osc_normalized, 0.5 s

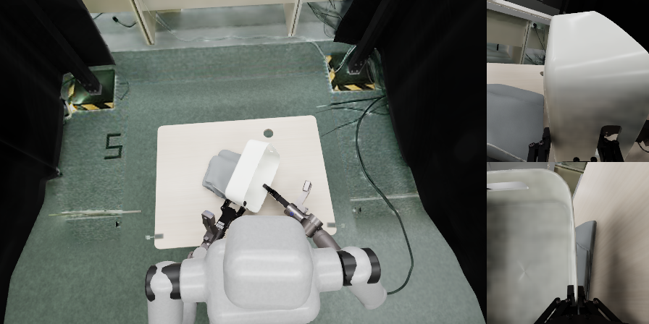R 348 -79 61, 74 65 -16, 0 -23 -97, 3. L 276 45 119, 80 -59 -10, -53 -78 35, 56. Camera 22 39 1296, 34 -2 -94, -7 -100 0

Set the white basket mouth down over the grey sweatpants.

[-0.002, 0.010, 0.010, -0.003, -0.010, 0.005, -0.20, 0.003, 0.001, 0.001, 0.000, 0.000, 0.000, 0.57]
